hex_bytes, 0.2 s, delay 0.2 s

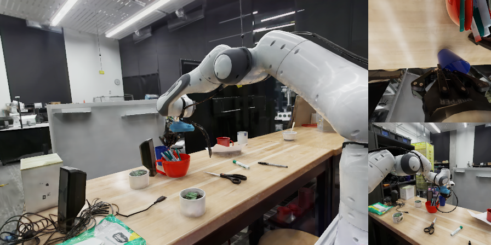R -106 252 1037, -24 96 15, -78 -9 -62, 5. Camera 331, -1 10 99, 100 5 0

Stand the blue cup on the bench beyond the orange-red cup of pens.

803801803800800800FEE
